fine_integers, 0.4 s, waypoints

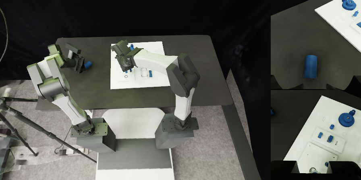R 336 35 94, 56 23 -80, 43 -90 4, 13. L 391 321 52, 57 -43 -70, -60 -80 0, 48. Camera -192 2 830, 46 -2 -89, -6 -100 -1
33605,3522,9447,-28061,-6460,-9575,1320,39104,32135,5231,25506,-8554,10678,4839

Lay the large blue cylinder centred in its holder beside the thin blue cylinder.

33051,3803,6231,-28423,-6494,-9129,0,39760,32886,5409,24973,-8856,10855,4767
